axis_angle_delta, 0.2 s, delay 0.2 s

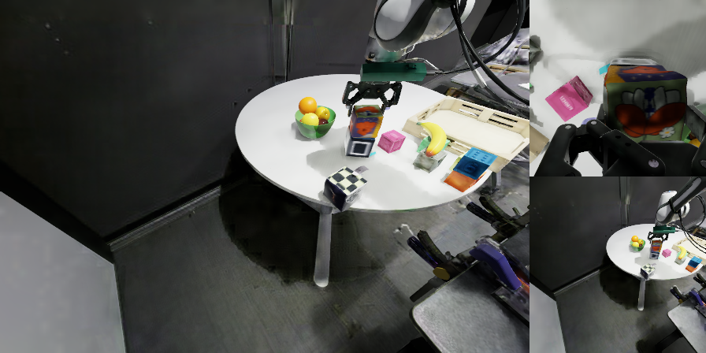R 625 -3 134, 0 1 -100, 61 79 0, 88. Camera 223 511 487, 65 -25 -71, -43 -90 -8

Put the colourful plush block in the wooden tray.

position: -0.7 -0.1 -1.0; rotation: -0.13 -0.02 0.99 0.7
